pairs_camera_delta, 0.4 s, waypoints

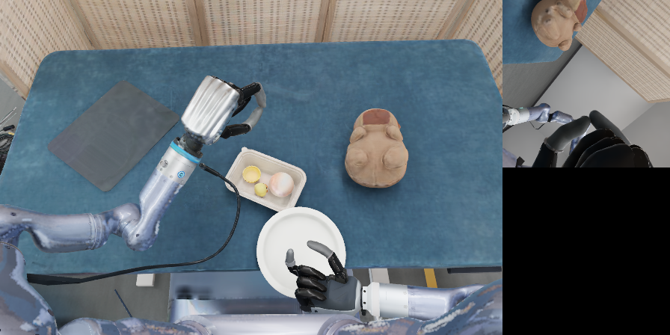R 93 153 666, -46 -88 11, -76 45 46, 32, tips -3 94 119, -20 122 146, -23 84 87, -35 87 69, -52 89 61. L 23 -104 644, 98 13 16, 18 -91 -37, 0, tips 19 103 97, 50 113 131, 41 86 80, 48 89 59, 62 90 47. Camera 844, -2 -45 -89

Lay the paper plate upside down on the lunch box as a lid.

R: position x=+56 y=+27 z=+15 rotation rx=+5.5 ry=+20.3 rz=-14.0 grip=+7 index index_x=+0 index_y=-1 index_z=+0 little little_x=+0 little_y=+0 little_z=+0 | L: position x=+0 y=+0 z=+0 rotation rx=+0.0 ry=+0.0 rz=+0.1 thumb thumb_x=+0 thumb_y=+0 thumb_z=+1 index index_x=+0 index_y=+0 index_z=+0 little little_x=+0 little_y=+0 little_z=+0
